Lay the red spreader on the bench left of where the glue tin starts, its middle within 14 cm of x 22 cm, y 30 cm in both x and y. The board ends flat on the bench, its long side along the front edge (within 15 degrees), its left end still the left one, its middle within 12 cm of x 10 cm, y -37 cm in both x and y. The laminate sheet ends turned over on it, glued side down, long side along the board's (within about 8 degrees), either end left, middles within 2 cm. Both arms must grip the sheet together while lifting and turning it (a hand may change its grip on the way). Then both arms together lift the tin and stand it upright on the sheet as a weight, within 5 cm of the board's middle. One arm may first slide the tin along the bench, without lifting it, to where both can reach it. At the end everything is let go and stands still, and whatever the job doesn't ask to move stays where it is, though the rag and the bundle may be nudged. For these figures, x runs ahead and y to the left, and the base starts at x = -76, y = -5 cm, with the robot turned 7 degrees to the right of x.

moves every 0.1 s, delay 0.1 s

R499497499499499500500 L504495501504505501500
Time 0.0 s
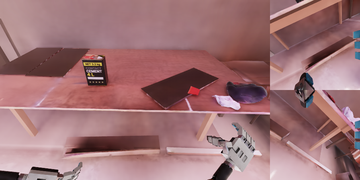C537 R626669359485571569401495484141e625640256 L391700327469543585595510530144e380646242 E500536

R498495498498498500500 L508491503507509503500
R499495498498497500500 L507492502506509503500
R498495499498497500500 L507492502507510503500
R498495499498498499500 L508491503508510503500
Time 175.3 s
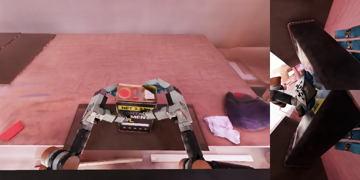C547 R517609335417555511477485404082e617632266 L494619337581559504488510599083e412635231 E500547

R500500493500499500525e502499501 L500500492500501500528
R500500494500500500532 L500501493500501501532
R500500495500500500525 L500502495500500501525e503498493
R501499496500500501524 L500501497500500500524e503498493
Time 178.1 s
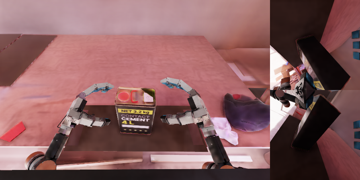C547 R533611326418555512477485404139e631632251 L468621329581558503490510599139e381638226 E500547

R502500500 L498501500
R502499500e500503494 L498501500
R503499500e499503493 L498501500
R503500500 L498501500
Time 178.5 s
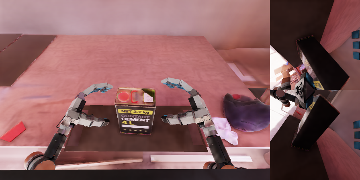C547 R534611326418556512477485404139e632632250 L467621329581558503490510599139e380638226 E500547

R502500500 L497501500
R502499500 L497500500
R503499500 L498500500
R503499500 L498500500
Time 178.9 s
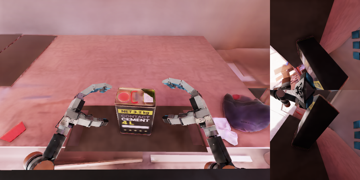C547 R535612326418555512477485404139e633632248 L465621329581558503490510599139e379638226 E500547

R502499500 L498501500
R502499501e499503494 L498501500
R502500501e499503493 L498501500
hold
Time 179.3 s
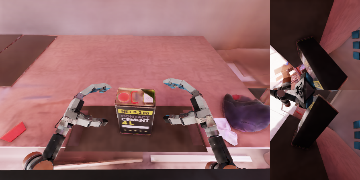C547 R536612326418556512477485404139e633632247 L465622329581558503490510599139e378637226 E500547

hold
hold
hold
hold
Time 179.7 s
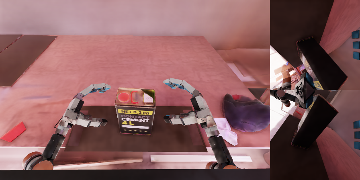C547 R536612326418555512477485404139e633632246 L464622329581558503490510599139e378637227 E500547

hold
hold
hold
hold
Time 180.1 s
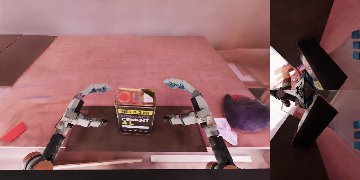C547 R536612326418555512477485404139e633632246 L464622329581558503490510599139e378637227 E500547

hold
hold
hold
hold
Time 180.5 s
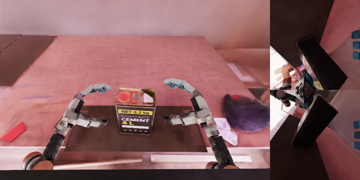C547 R536612326418555512477485404139e633632246 L464622329581558503490510599139e378637227 E500547

done
